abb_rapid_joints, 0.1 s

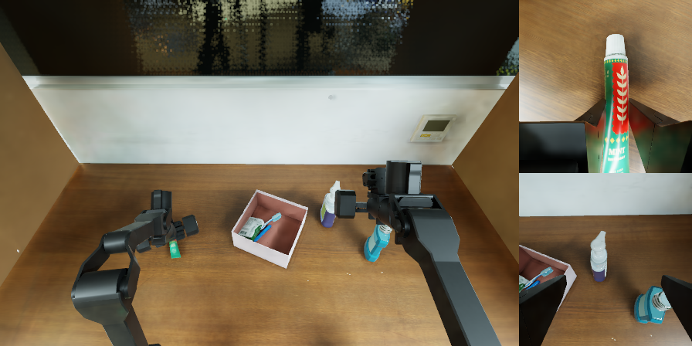R joints -1 71 73 -44 1 0, 353 -253 296, 74 -3 -67, -4 -100 1, 86. L joints 7 109 60 -19 -6 -15, 400 307 29, 37 15 -92, 38 -92 1, 16. Camera -48 12 826, 68 0 -73, 0 -100 0
T_ROB_R: MoveAbsJ [-0.7,70.7,72.7,-44.2,1.3,0.5], vmax, fine, tool0;
T_ROB_R: g_MoveTo 86.0;
T_ROB_L: MoveAbsJ [6.7,108.7,60.3,-19.0,-5.8,-15.0], vmax, fine, tool0;
T_ROB_L: g_MoveTo 15.6;

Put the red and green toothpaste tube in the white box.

T_ROB_L: MoveAbsJ [3.6,110.2,65.8,-23.2,-5.3,-13.3], vmax, fine, tool0;
T_ROB_L: g_MoveTo 0.0;
